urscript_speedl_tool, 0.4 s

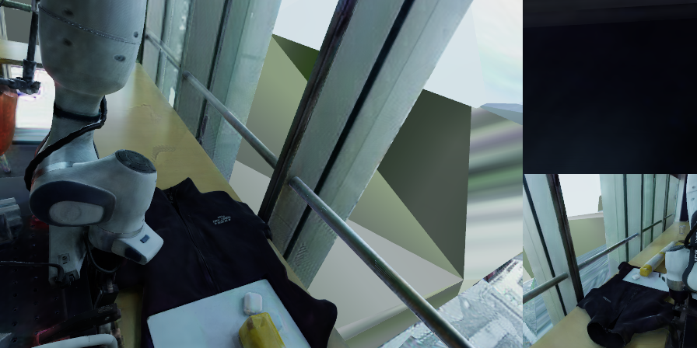R -183 620 407, -14 99 -9, -52 0 86, 60. Camera 608, 15 48 86, 96 -29 0

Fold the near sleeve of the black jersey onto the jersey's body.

speedl(in_tool([-0.012, 0.001, -0.004, -0.01, 0.02, -0.01]), a=5)
rq_move(121)
